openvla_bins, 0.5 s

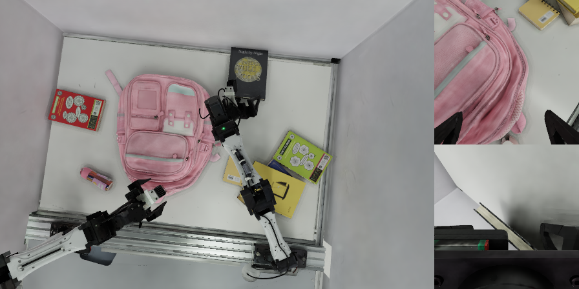R 121 -176 1136, 62 -59 52, -71 -13 70, 94. L -218 169 1030, 49 -36 79, 54 84 4, 96. Camera 1174, -1 -4 -100

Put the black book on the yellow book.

124 119 123 102 161 88 252 128 128 128 128 128 128 255
